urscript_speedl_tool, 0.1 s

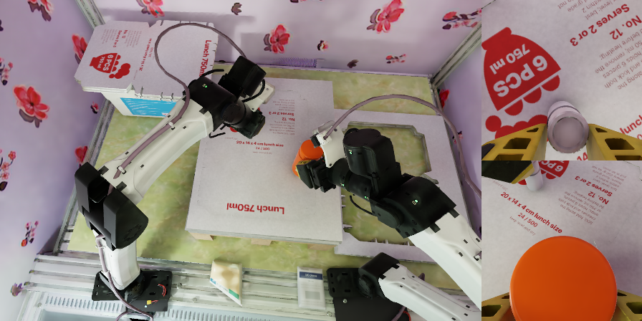R 155 579 268, -40 67 62, 85 1 53, 51. L 18 611 390, 30 87 38, 78 0 -63, 25. Camera 803, -1 91 41, 100 2 0

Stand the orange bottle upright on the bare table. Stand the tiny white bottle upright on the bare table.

speedl(in_tool([0.000, 0.000, 0.000, -0.02, -0.02, 0.05]), a=5) # right
rq_move(140) # right
speedl(in_tool([0.000, 0.000, 0.000, 0.00, 0.00, 0.00]), a=5) # left
rq_move(207) # left
